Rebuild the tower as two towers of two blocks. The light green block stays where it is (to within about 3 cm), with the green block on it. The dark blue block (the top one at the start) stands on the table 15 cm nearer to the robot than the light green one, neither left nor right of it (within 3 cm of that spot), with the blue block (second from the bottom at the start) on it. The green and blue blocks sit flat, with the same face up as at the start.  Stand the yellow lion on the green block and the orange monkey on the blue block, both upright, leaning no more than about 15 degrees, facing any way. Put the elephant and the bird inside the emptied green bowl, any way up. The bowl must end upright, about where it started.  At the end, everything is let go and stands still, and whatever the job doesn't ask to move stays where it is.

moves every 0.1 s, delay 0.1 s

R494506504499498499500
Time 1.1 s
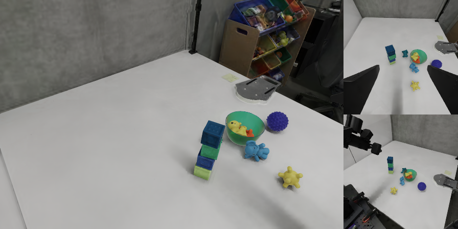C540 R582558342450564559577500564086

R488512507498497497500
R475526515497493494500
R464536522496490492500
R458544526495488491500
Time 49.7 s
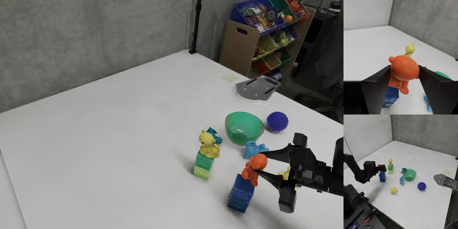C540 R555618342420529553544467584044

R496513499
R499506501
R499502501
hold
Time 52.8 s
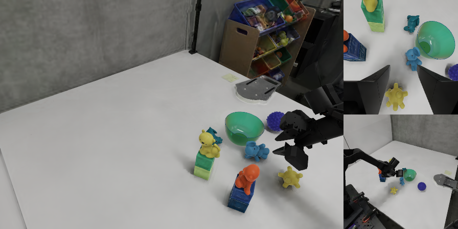C540 R584632376460587528542490590040

R519516544479501492500
R512520534484500495500
R502519517492499497500
R497515506
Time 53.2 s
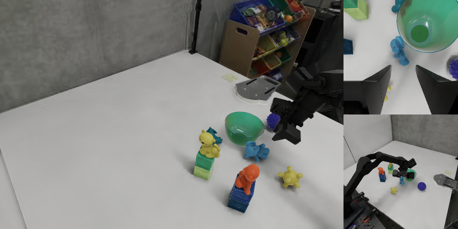C540 R590639390468594506543509590043

R497508500
R499503501
hold
hold
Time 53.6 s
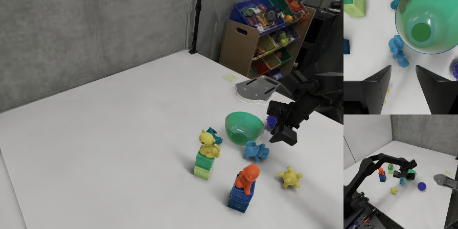C540 R589641390468594507542508590043

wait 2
R499504499500499500500
R497507499500497501500
R495516499501495501500
R492522499502493501500
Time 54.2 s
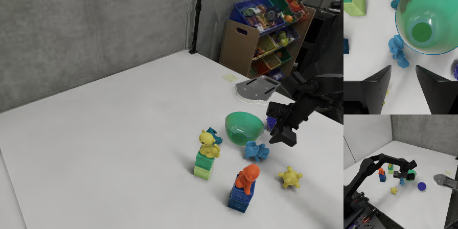C540 R588644390467594506539508592043

R492523500501495500500
R492520500
R495514500
R497508501
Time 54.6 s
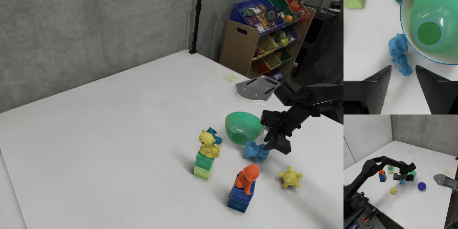C540 R585652389466594505535507594043

R499503501501500500495
R500501501500500500495
R500500501500500500492
R500500500500500500492
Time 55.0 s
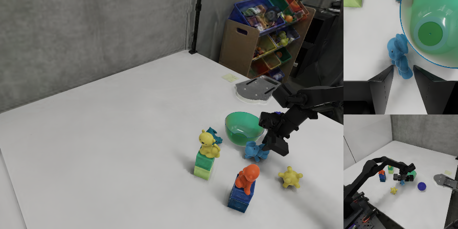C540 R585653390467594506535507594030

R500500500500500500492
R500500500500500501492
R500500500500500500492
R500500500500500500492
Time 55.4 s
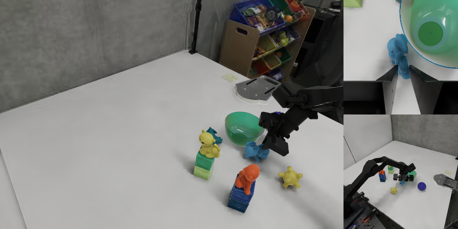C540 R585653390466594506535507594014

R500500500500500500494
R500500500500500500493
R499500500500500500495
R500500500500500500495
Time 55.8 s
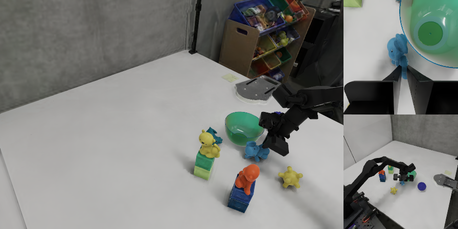C540 R585653390466594506535507594006

R500500500500500500495
R500500500500500500495
R502496497500500500495
R502491494500500500506
R504479489
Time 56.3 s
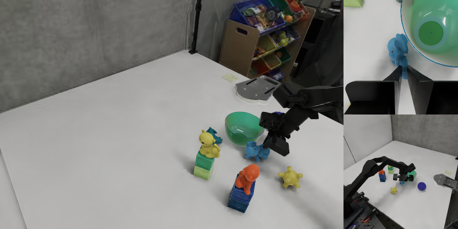C540 R585651388467594505535507594006

R503468485
R495456488500502499500
R486448493500503498500
R483452502500508497500
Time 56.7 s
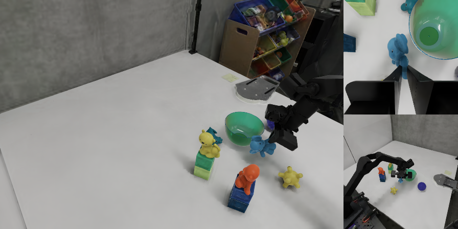C540 R582632385468595506538506592006

R485461508500513496500
R490477518502520495500
R493489523504525494500
R495498527506529495500
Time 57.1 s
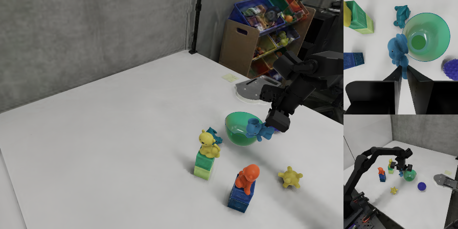C540 R578624391478596515559501581006

R496499530507530497500
R496501530508531499500
R497503530509531500500
R501517529511531504500
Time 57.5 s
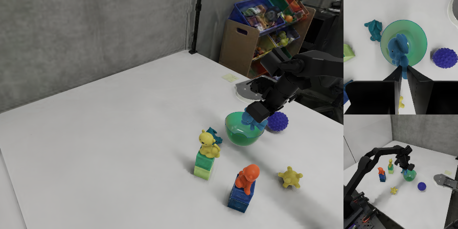C540 R577625403492594532587490549006

R503530528514531508500
R504538520511522507500
R502537512506513504500
R501525506503505502500
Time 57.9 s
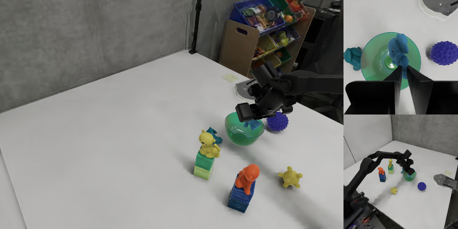C540 R579638411498588547598492518006

R500516501
R500506500
hold
hold
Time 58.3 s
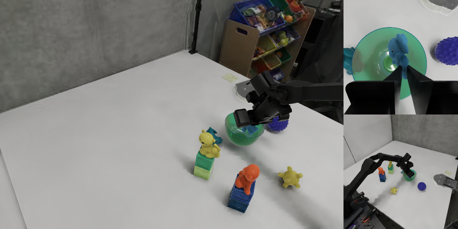C540 R579642411498588548598493516006

hold
R500505500
R499509500500499499500
R499514500
R499516501
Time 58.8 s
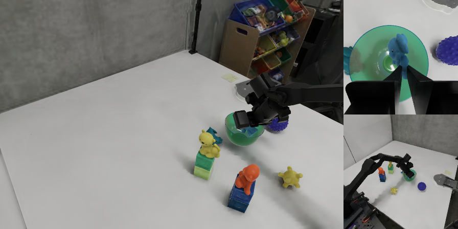C540 R578645411499588548598492517006

R500515501
R500512500
R500507500
R501504501
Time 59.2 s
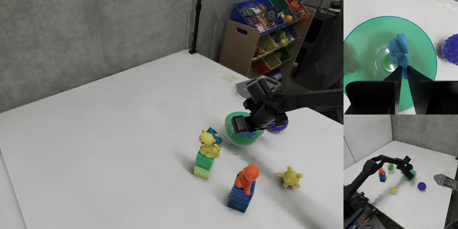C540 R578650411499588548598492517006

R501502500500500500520
R500501500500500500520
R500499500500500500512
hold
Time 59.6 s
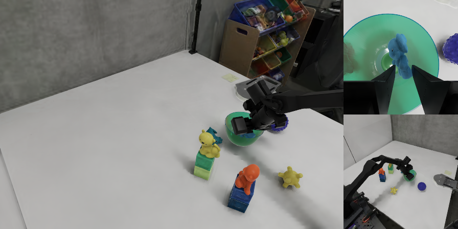C540 R578651411499588548598492517025

hold
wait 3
R500496498
R501491497
R499481492500499500500
